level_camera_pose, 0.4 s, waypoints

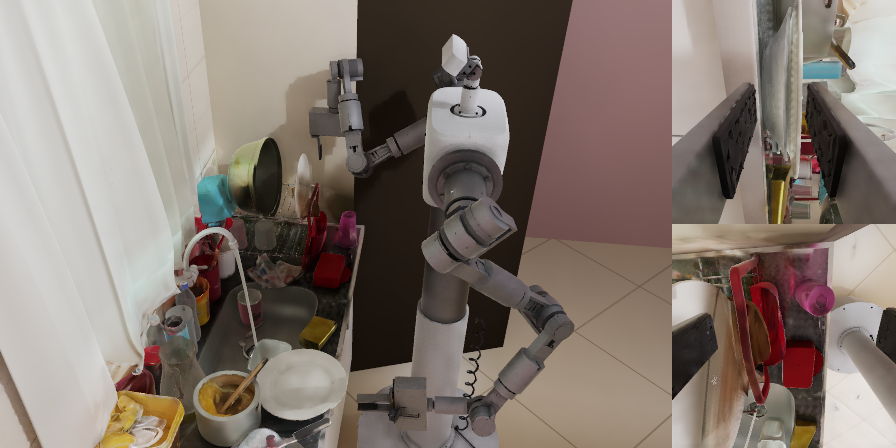R -4 1084 2002, 1 100 0, 99 -1 -16, 94. L 71 1388 1178, -99 9 12, -9 -100 0, 27. Camera 1426, 0 56 83, 100 0 0
R499771750501600500599499484094 L518847545401509512491400500027

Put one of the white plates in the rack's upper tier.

L509843554404521516480402503018
